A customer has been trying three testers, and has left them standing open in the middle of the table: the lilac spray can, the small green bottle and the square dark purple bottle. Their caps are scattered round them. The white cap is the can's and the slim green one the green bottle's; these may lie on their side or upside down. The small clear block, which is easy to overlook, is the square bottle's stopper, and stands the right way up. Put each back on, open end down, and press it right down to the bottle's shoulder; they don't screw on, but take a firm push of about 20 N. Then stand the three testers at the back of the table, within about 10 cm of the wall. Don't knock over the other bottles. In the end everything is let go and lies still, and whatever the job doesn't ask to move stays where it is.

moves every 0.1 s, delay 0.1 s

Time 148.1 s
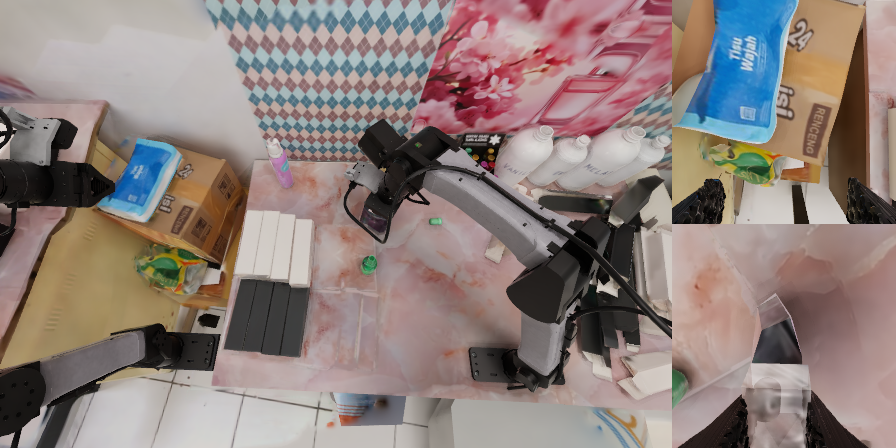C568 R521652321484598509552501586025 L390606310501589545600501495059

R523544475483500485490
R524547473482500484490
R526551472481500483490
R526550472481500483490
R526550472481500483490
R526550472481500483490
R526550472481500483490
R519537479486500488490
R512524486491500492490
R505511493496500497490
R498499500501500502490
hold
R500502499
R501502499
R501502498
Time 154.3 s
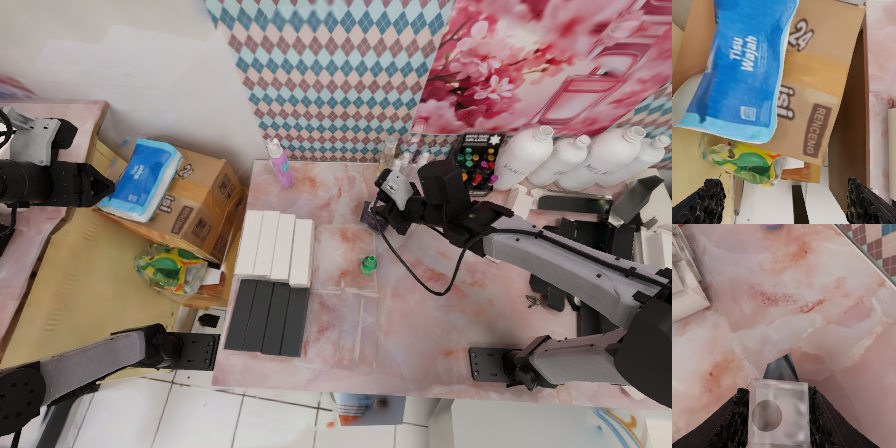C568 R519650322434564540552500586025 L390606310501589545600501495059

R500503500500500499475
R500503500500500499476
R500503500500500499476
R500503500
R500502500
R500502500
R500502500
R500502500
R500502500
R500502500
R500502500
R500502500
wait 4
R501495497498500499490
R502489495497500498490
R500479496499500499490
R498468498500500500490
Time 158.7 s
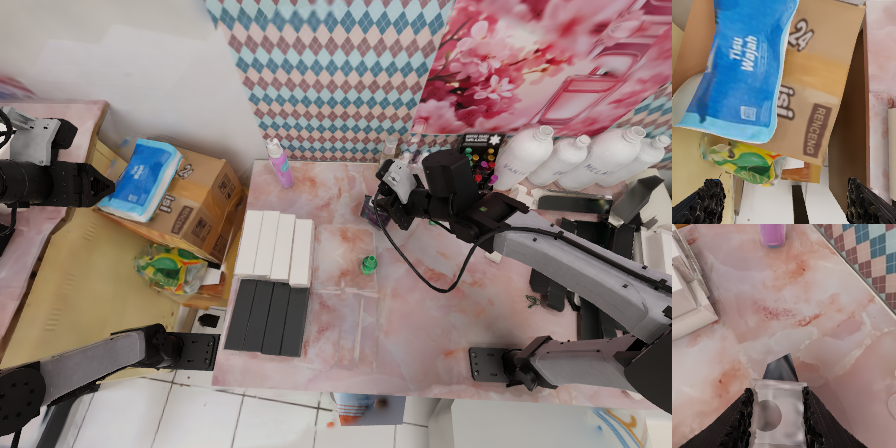C568 R518640323434563541552499585025 L390606310501589545600501495059

R472500524497500498490
R471510524495500497490
R472519524494500496490
R473520525493501495490
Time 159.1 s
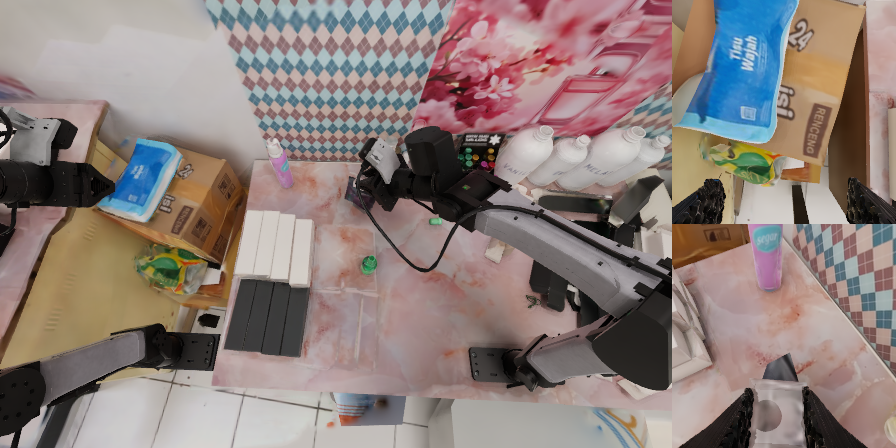C568 R507635332432560542550497587025 L390606310501589545600501495059

R473519525494501496490
R472519525494501496490
R472521524494501496490
R472524523494501496490
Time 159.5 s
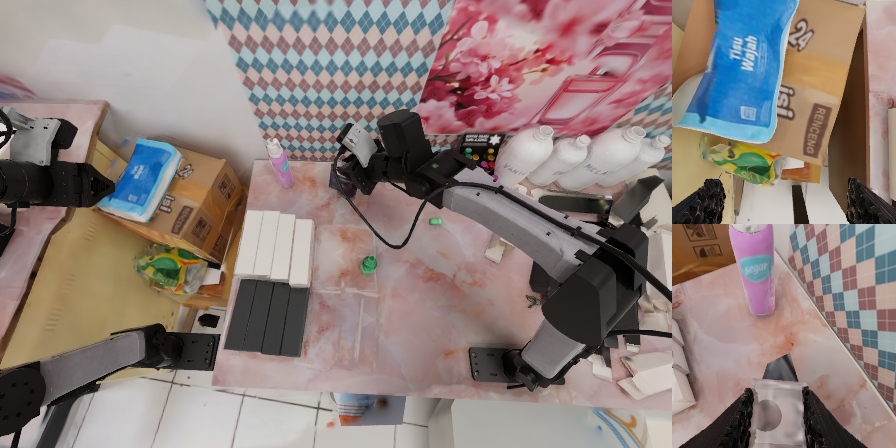C568 R496636342431560541549497587025 L390606310501589545600501495059

R473528523494501496490
R476530521494501495490
R480530519494501495490
R488527511493501495490
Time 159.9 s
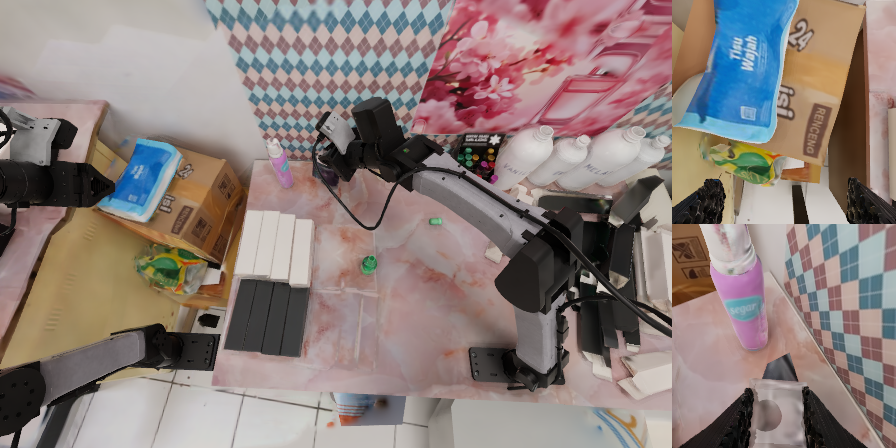C568 R486638351430559541548496588025 L390606310501589545600501495059

R492528508494501495490
R494528506494501496490
R493528506495501496490
R495530504495501497490
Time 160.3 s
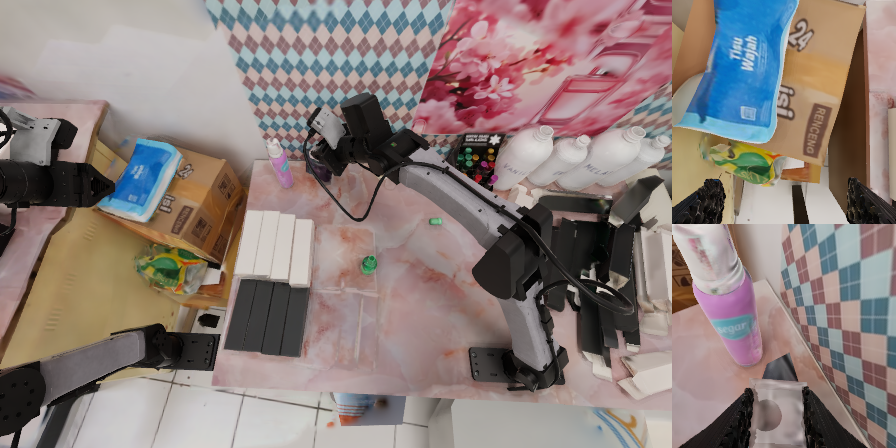C568 R483640354430559541548496588025 L390606310501589545600501495059

R497531502495502497490
R499528501496502497490
R500528501496502497490
R500530500495501497490
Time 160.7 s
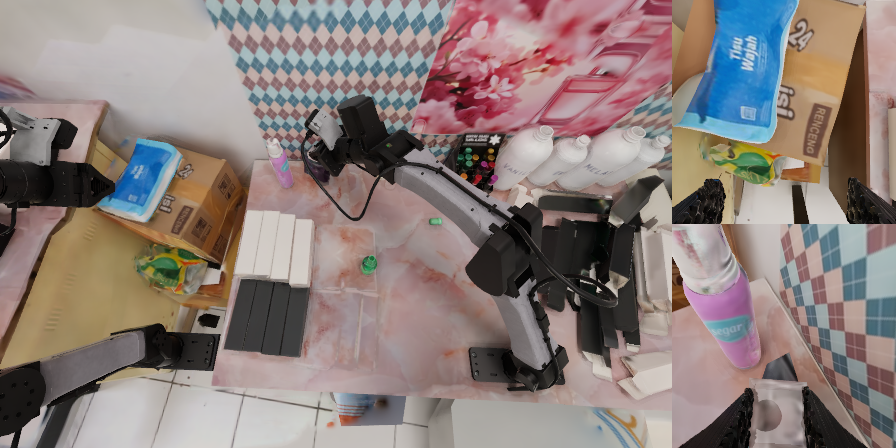C568 R482642355430559540548497588025 L390606310501589545600501495059

R501534500495501496490
R501535500495501496490
R502535500495502496490
R502533500495502496490
R502531500495502496490
R501529500495501497490
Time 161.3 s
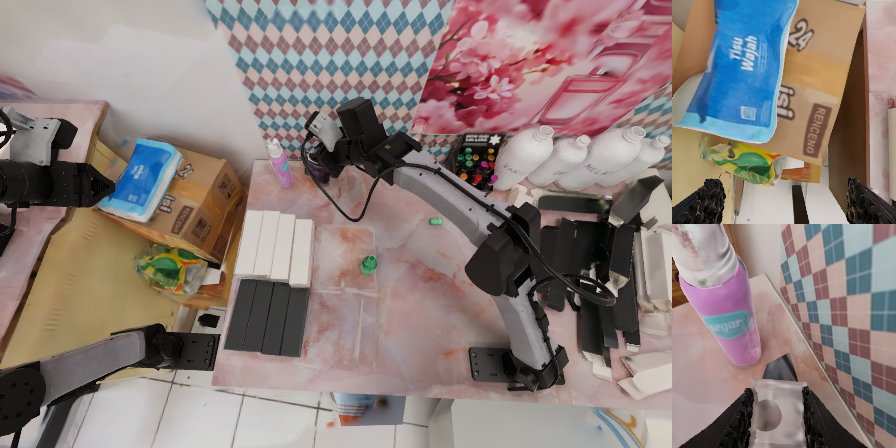C568 R482643355431560540548497588025 L390606310501589545600501495059

R501528500495501497490
R501526499496501497490
R502519499497501497490
R501509499
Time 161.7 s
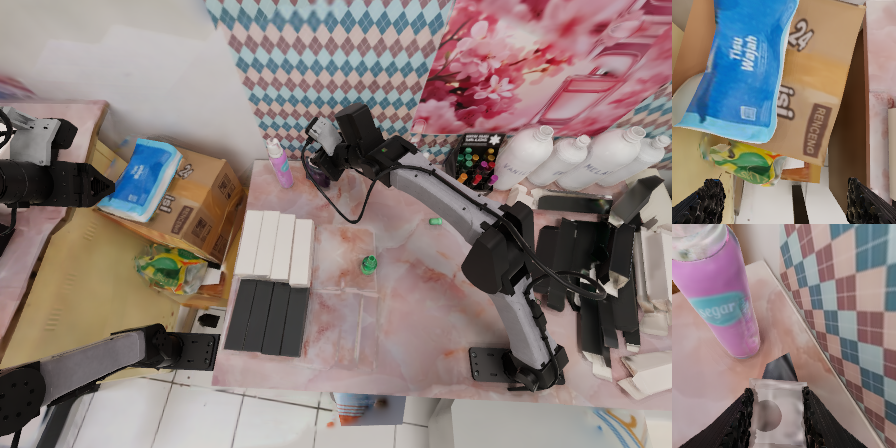C568 R482650355433563539549499587025 L390606310501589545600501495059

hold
hold
R500501499499500500526
R500501499499500500526
R500501499499500500522
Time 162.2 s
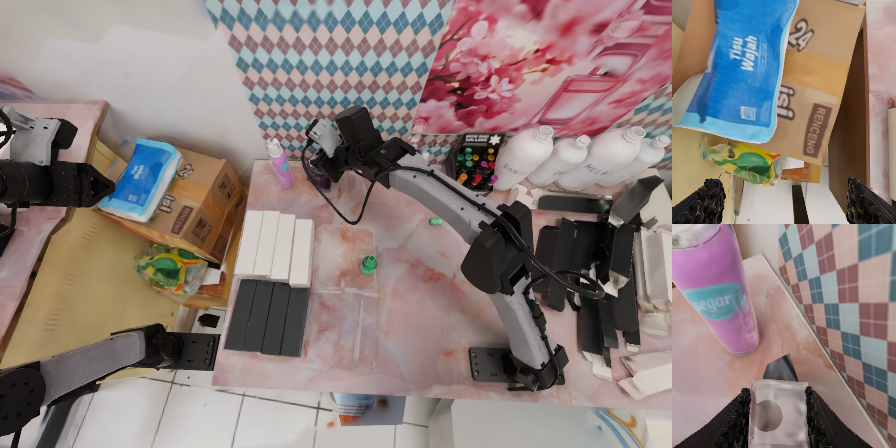C568 R482649355432562540549498587049 L390606310501589545600501495059

R502504498
R502504498
R502504497
R509499493497499497500
R515494488497499495500
R527491479495497490500
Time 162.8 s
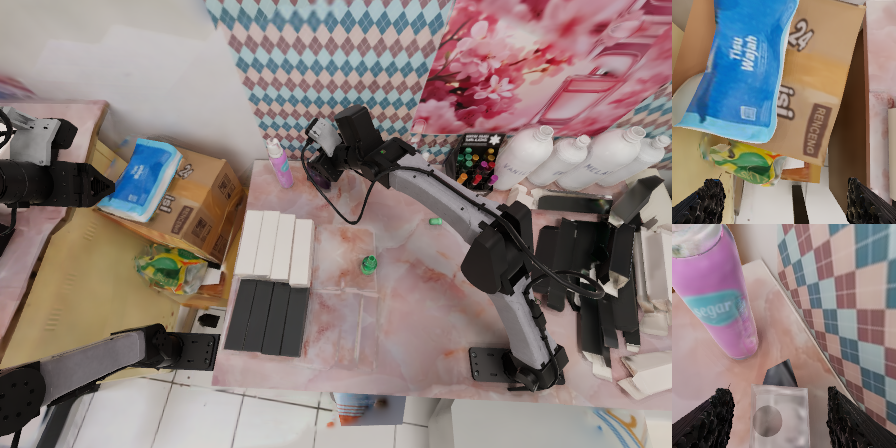C568 R482650355433563539549499587049 L390606310501589545600501495059

R537486471494494485500
R533478475497494487500
R537475474498492485500
R543480473498490482500
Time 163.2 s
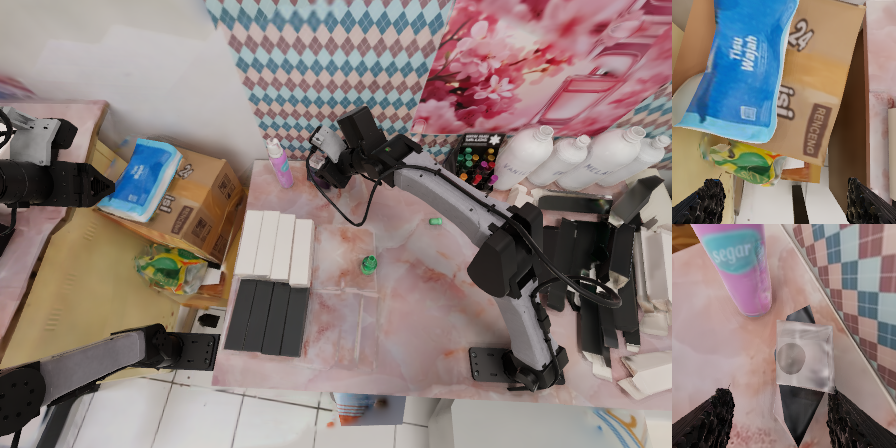C568 R488650348439572531545499589049 L390606310501589545600501495059

R539485477497491483500
R544484478498491482500
R549482477499490481500
R543483480499492484500
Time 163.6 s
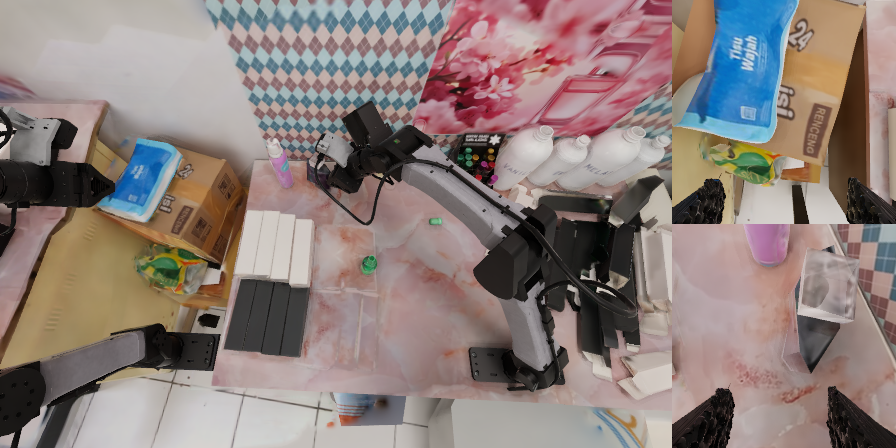C568 R497651341449583523536497593049 L390606310501589545600501495059

R547483480499491483500
R550484479499490481500
R544483481499491484500
R547484480499491483500
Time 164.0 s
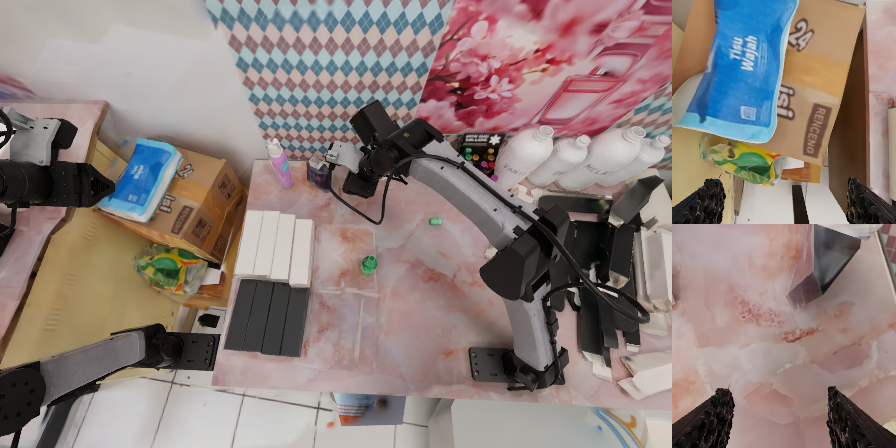C568 R507652337461591516528495596049 L390606310501589545600501495059

R551484479499490482500
R546484481499491484500
R551490479498491483500
R556497477496491481500
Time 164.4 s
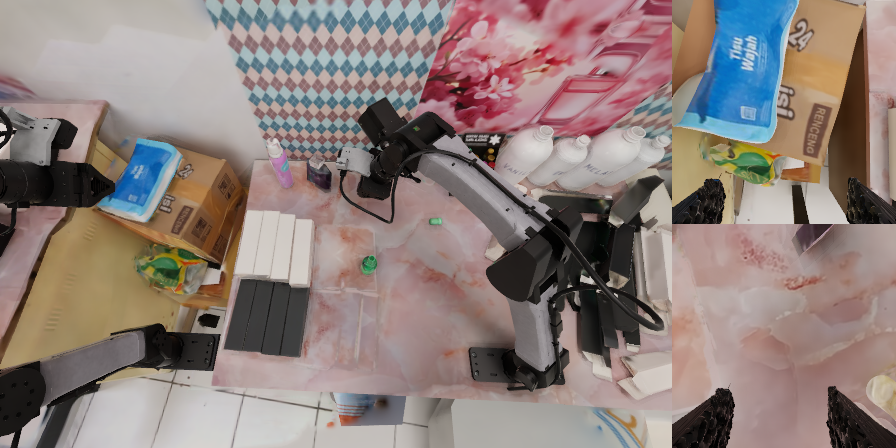C568 R515651334472595515520491598049 L390606310501589545600501495059

R551500478496492482500
R553500479495492481500
R555501478495491480500
R552499478495492482500
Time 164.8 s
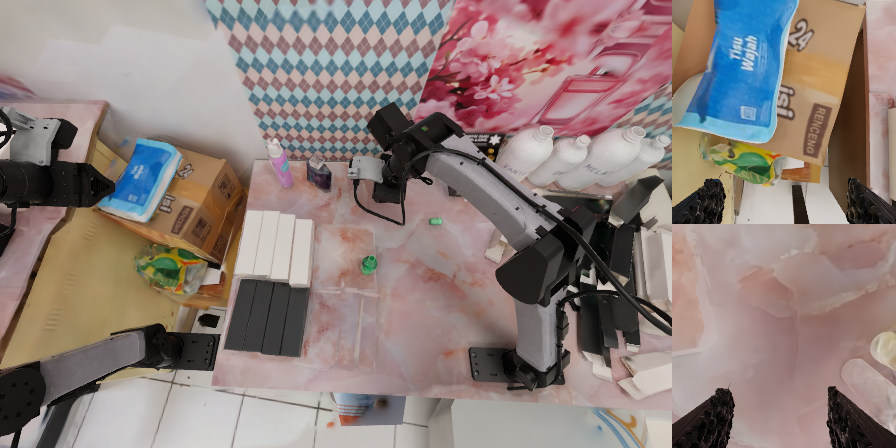C568 R526654331485598511512491599049 L390606310501589545600501495059

R556500477494491481496
R558501478494491481500
R555500478494491482500
R554501479494492482500
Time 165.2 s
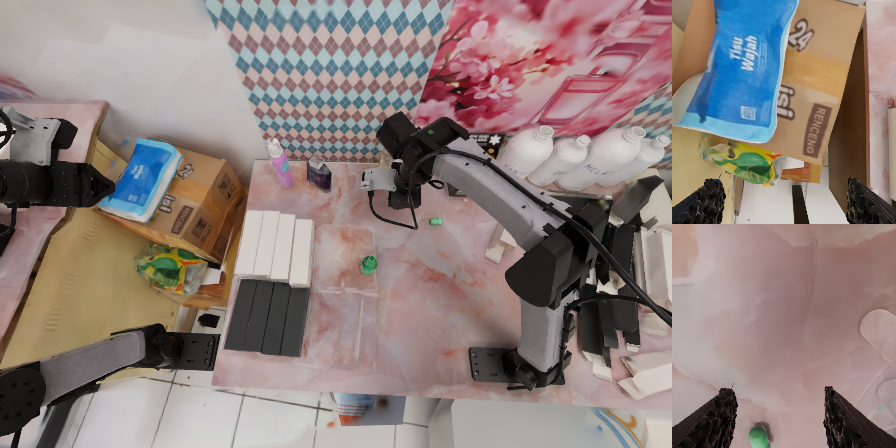C568 R538659328500600507505493600046 L390606310501589545600501495059

R550500480494492483500
R548499480494492484500
R544497482495493485500
R536493484496494488500
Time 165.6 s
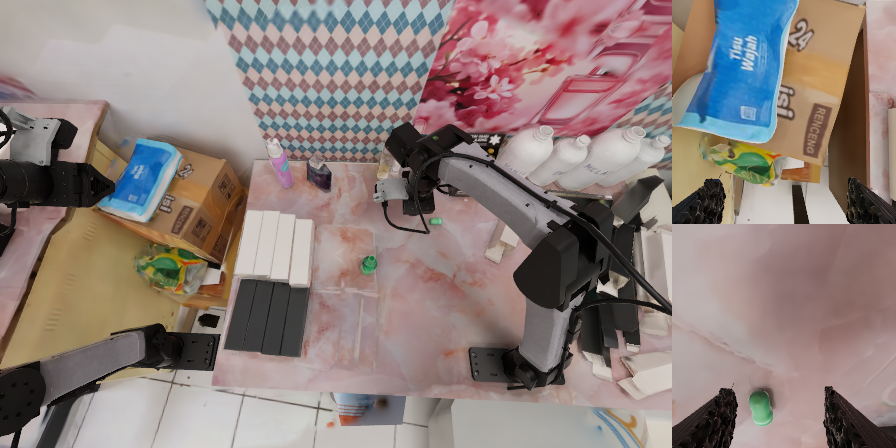C568 R547663325512599504499496600046 L390606310501589545600501495059

R532492486496495490500
R529491486496496491500
R528492486496497492500
R527492486496497493500
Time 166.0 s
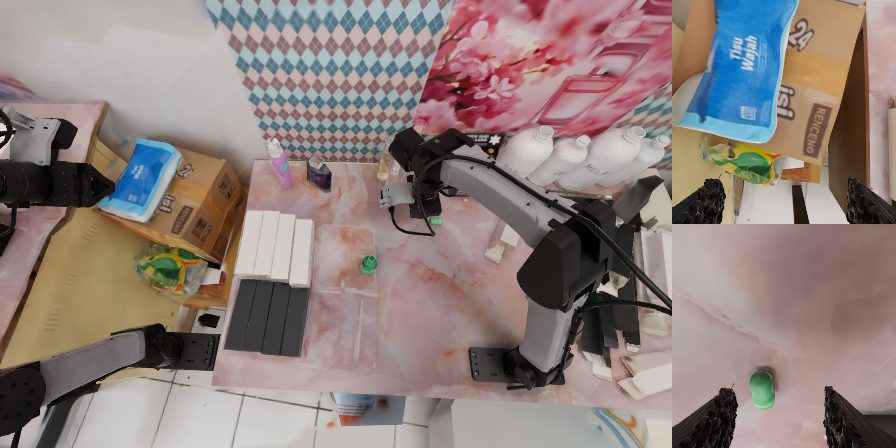C568 R552664325518598503496498600046 L390606310501589545600501495059

R526492486496497493500
R525491487496497493500
R525491488496497493500
R522490488497498494500
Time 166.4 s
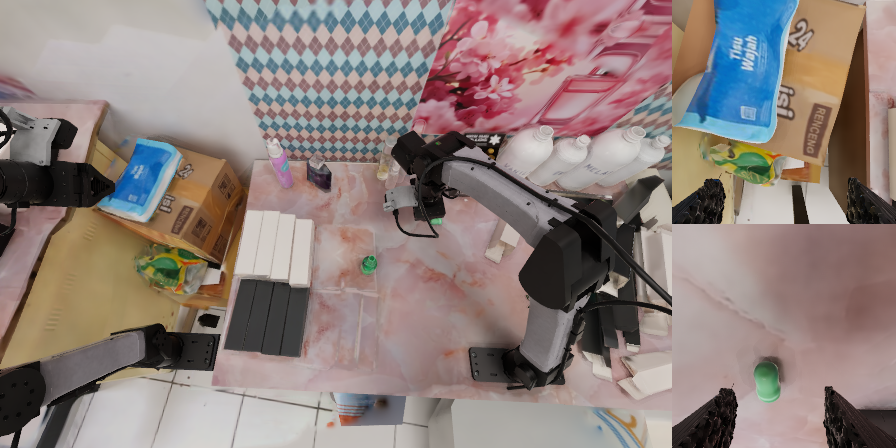C568 R554665324521598502494499600046 L390606310501589545600501495059

R520490488497498495500
R518489488497498496500
R517487489497498497500
R516487489497498497500
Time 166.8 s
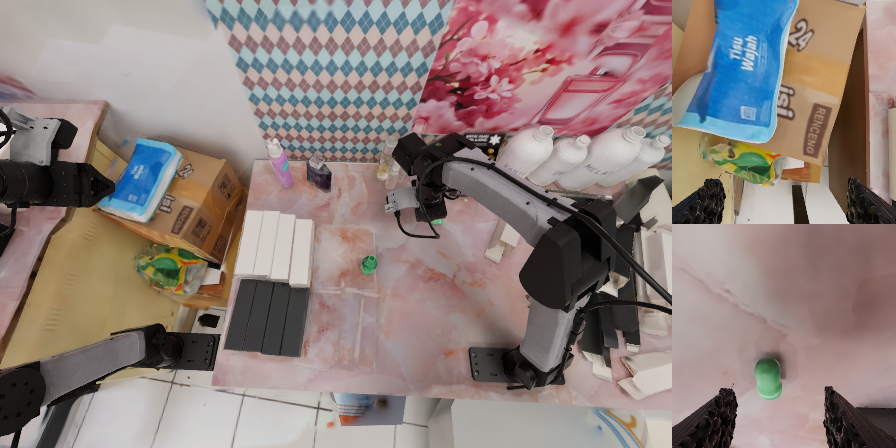C568 R555666323522597501494500600046 L390606310501589545600501495059

R516487489497498497500
R514489490497499497500
R511493490497499496500
R507499491496499497500
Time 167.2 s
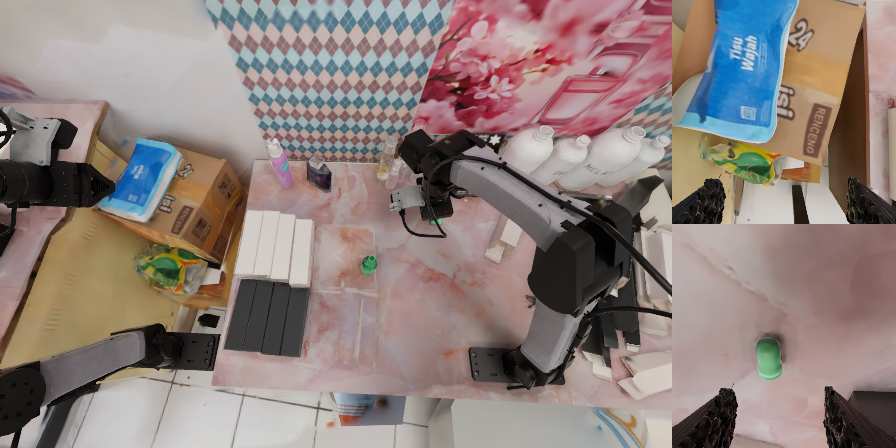C568 R558662323523597503493499600046 L390606310501589545600501495059

R505502493496500498500
R502502496
R500502498
hold
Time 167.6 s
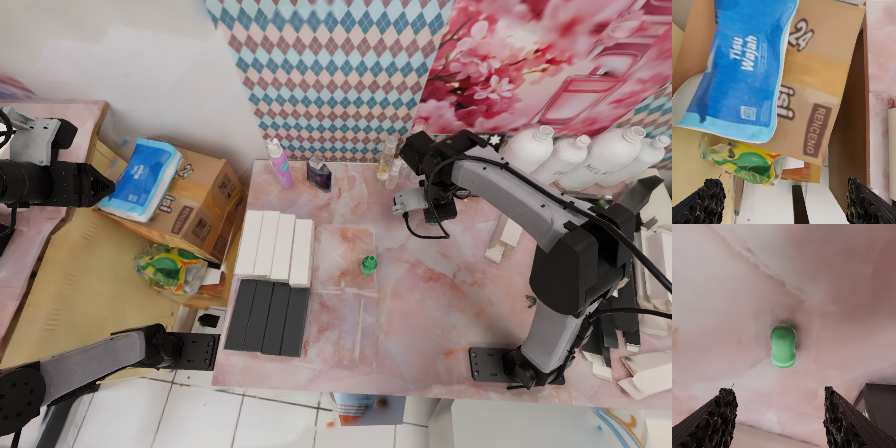C568 R560662321525597500492502600046 L390606310501589545600501495059

R499502501
R499502501
R499502501
R499502501
R499501501
R499501501
R499501501
R499501501
R499510504502499501500
R500518507503498501500
R504527507503498501500
R505527508503498501500
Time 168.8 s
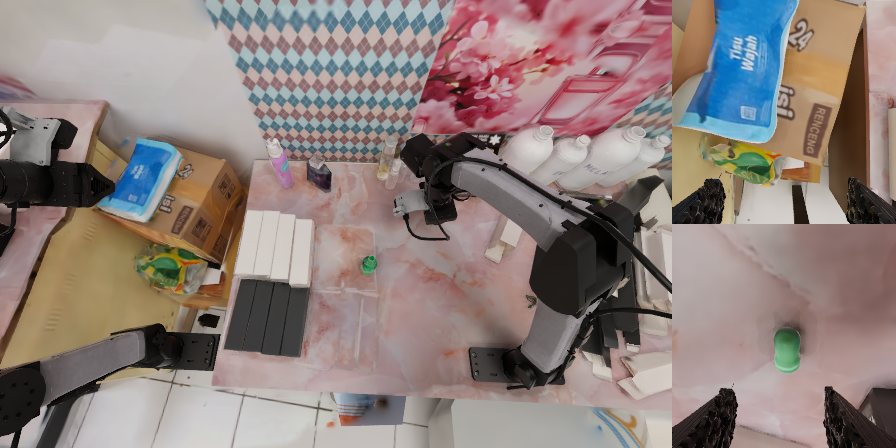C568 R561666320526597499493503600046 L390606310501589545600501495059

R504524509504498501500
R500515510504498502500
R499514509504498501500
R499514508503498501500
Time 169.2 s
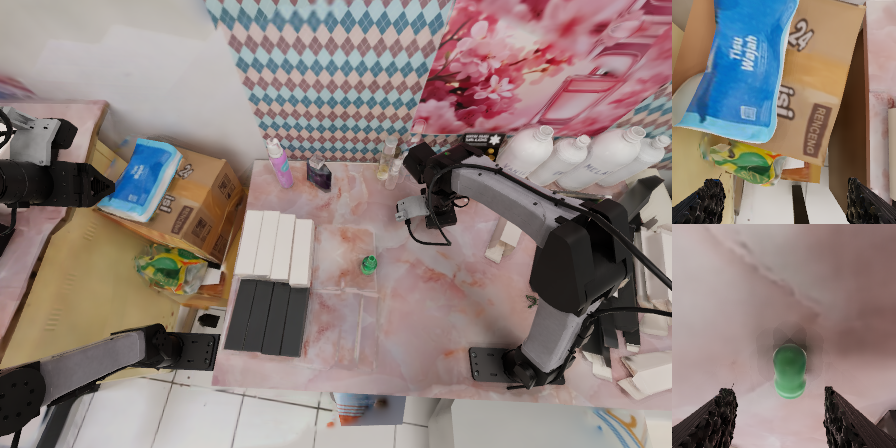C568 R563671321525597499493502600046 L390606310501589545600501495059

R500515505502498501500
R501515505
R500515505
R500516505
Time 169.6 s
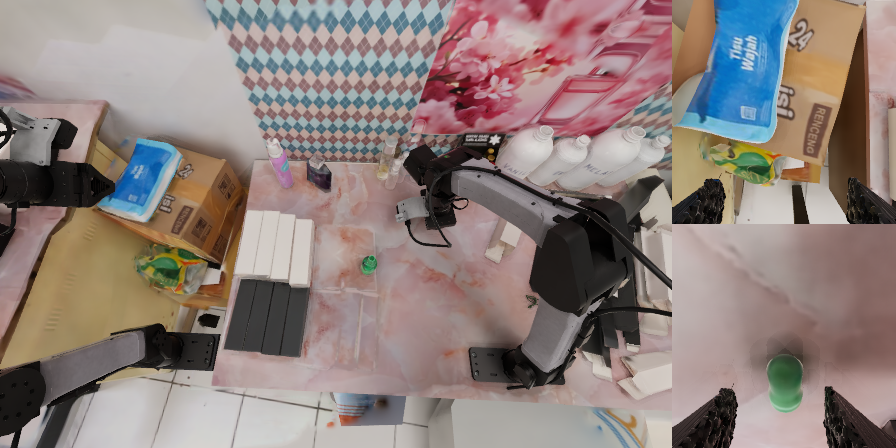C568 R563674321525597500492502600046 L390606310501589545600501495059

R500513503501498500500
R500511501500499499500
R500509502500499499489
R500509502500499499489
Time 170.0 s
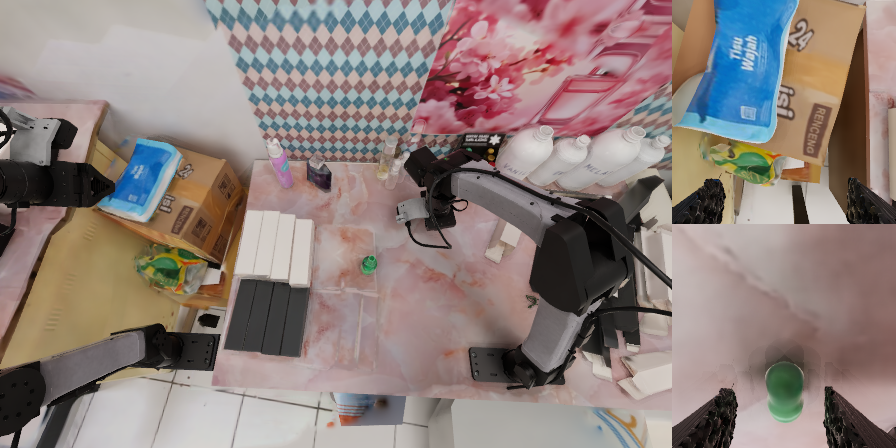C568 R564675321525597500492502600041 L390606310501589545600501495059

R500509502500499499494
R500509502
R500509502
R500508502
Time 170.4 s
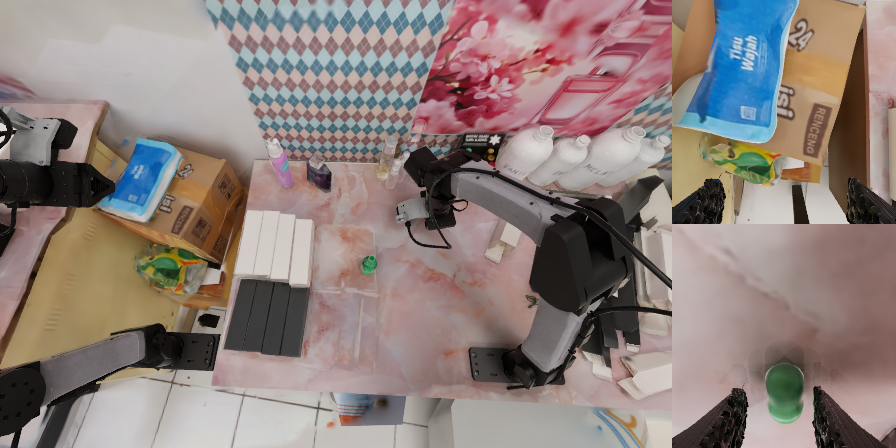C568 R564675321525597500492502600036 L390606310501589545600501495059

R500506501500499500488
R500503501501499500488
R500500501501499500494
hold
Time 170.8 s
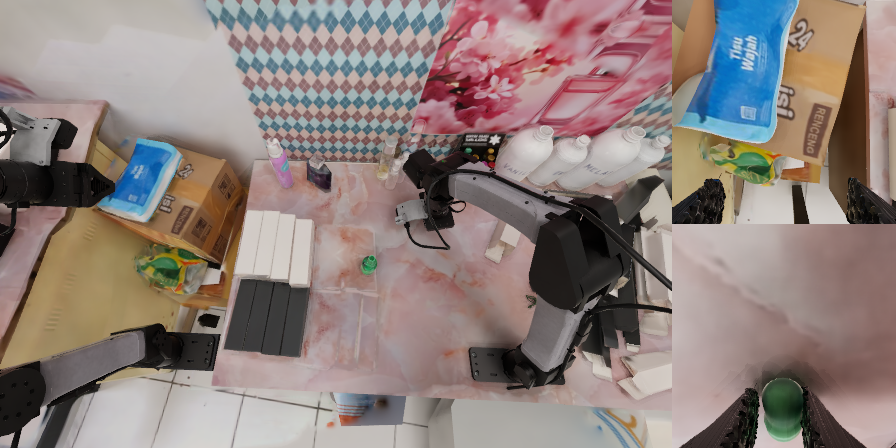C568 R564677321525597500492502600024 L390606310501589545600501495059

R500498501
hold
R500498500500500500476
R500498500500500500476
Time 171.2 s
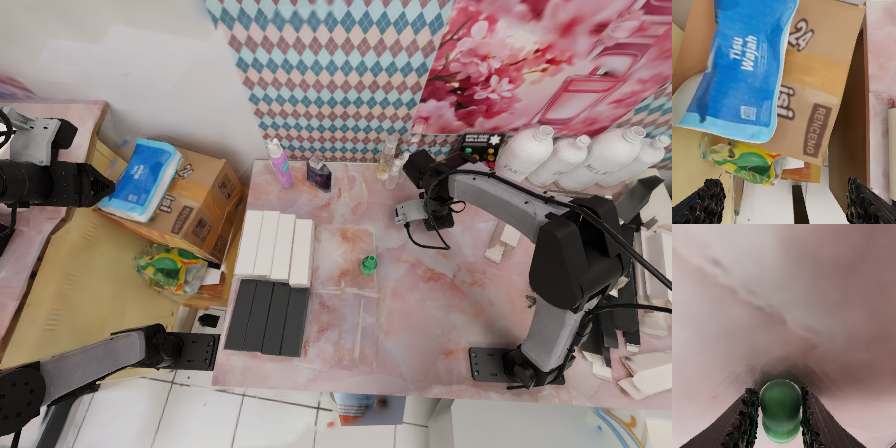C568 R564677321525597500491502600019 L390606310501589545600501495059

R500498500500500500482
R500498500500500500482
R500498500500500500482
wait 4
R496492497499503503490
R493486493498505506490
R487482490499510513490
R480479488499515519490
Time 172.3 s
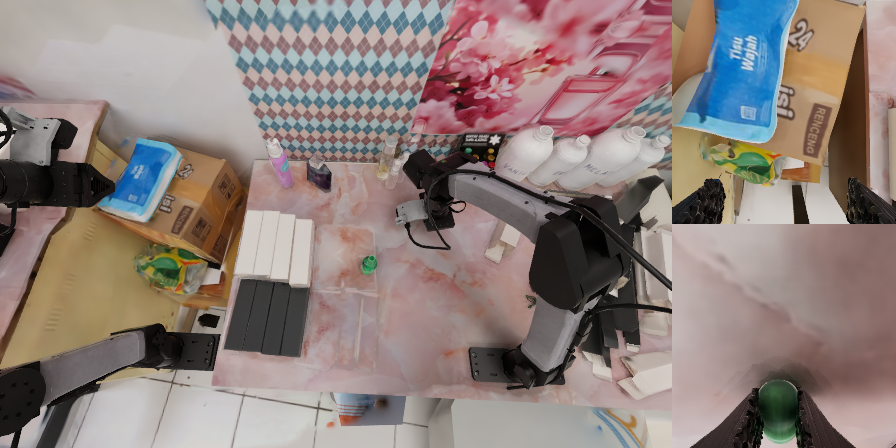C568 R563677320524597499492503600019 L390606310501589545600501495059

R475475487501519524490
R474475485502521526490
R472477483503522527490
R469478486504522528490
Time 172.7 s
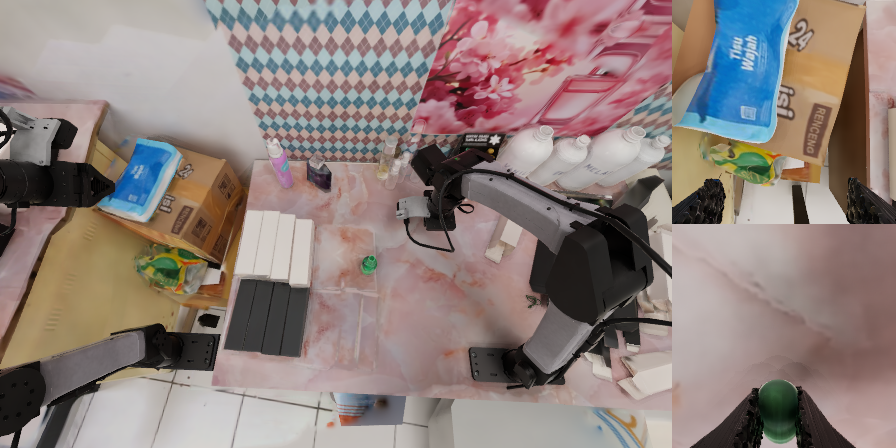C568 R559671316506600497508502600019 L390606310501589545600501495059

R468477489506522528490
R467476491507522528490
R467474491508522528490
R466473491509521528490
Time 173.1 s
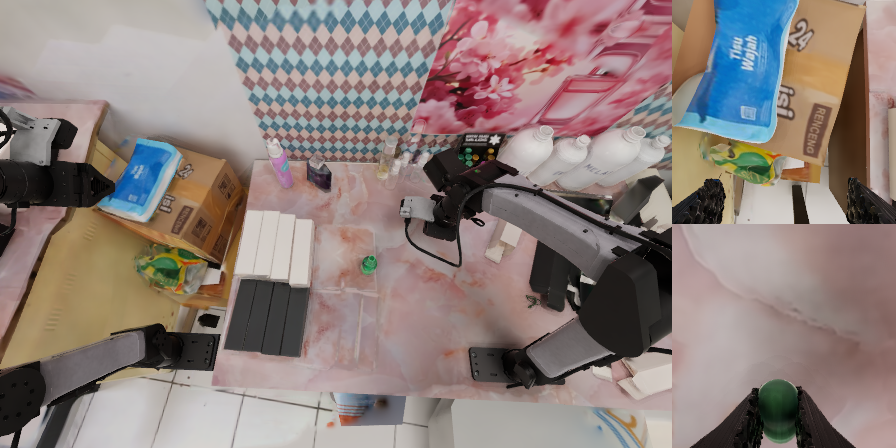C568 R554667310487599503527501596019 L390606310501589545600501495059

R466472490511521528490
R465470490512520528490
R465469490513520528490
R465467492514520528490
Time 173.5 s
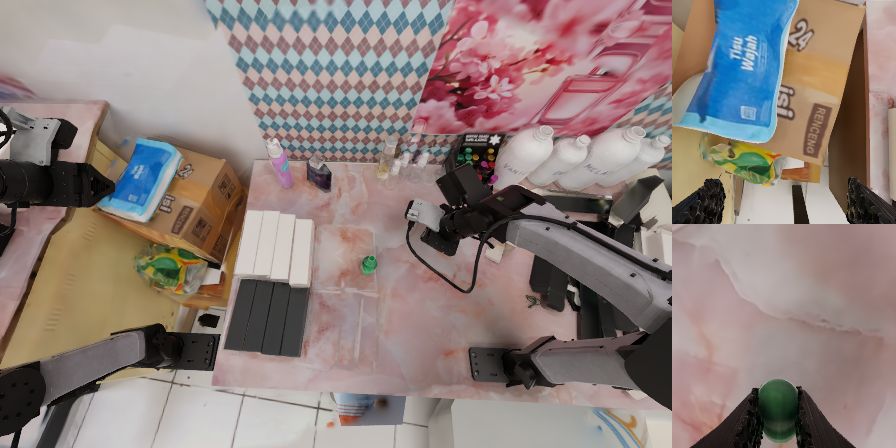C568 R550662304472595515545499589019 L390606310501589545600501495059

R468467492514521528490
R469466492515521528490
R473465493517522527490
R476464494518522525490
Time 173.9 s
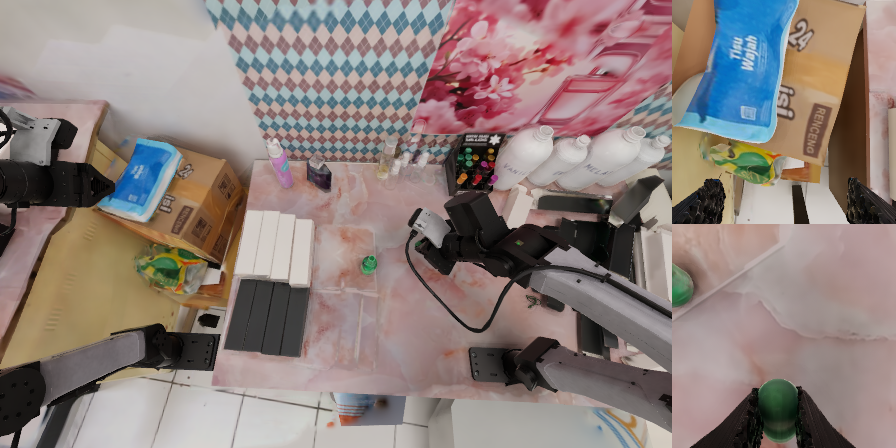C568 R544657296459586531560499580019 L390606310501589545600501495059

R480463496520524525490
R483462497520525524490
R486462497521525524490
R488461498522526525490
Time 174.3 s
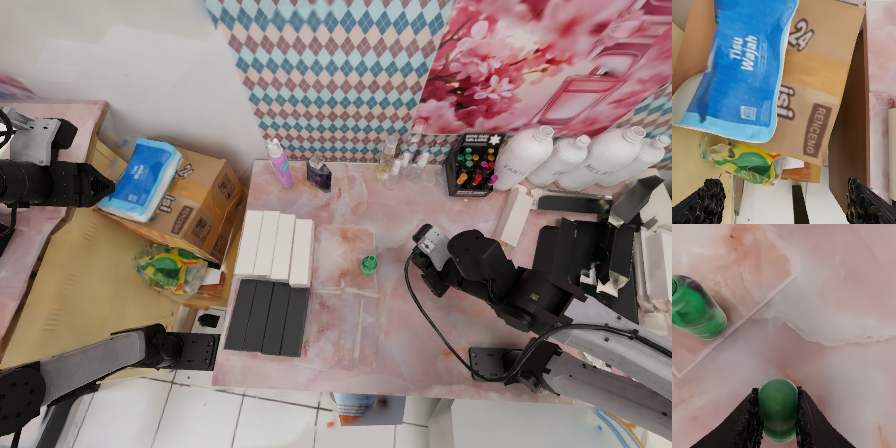C568 R540652289455574551572496569019 L390606310501589545600501495059

R491461497523526525490
R493460496523527525490
R495459496523526526490
R497459496523526526490
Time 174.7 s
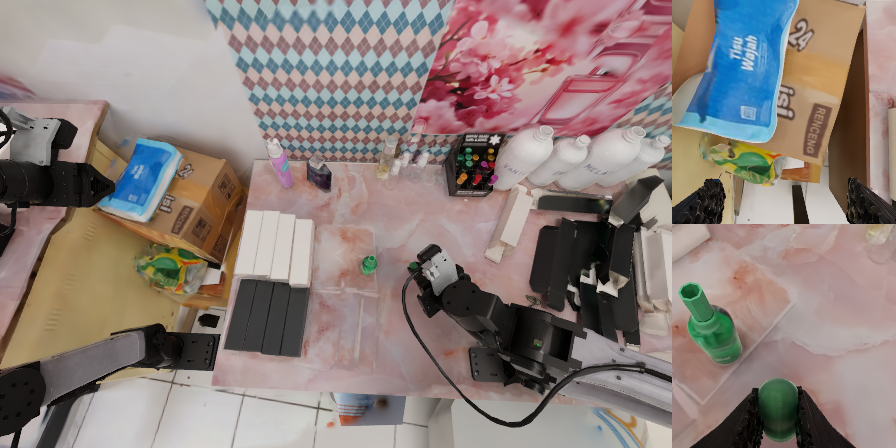C568 R536648282457557570582492557019 L390606310501589545600501495059

R501465502518522523490
R501468500516520522490
R501474499515518520490
R499480494513515517490
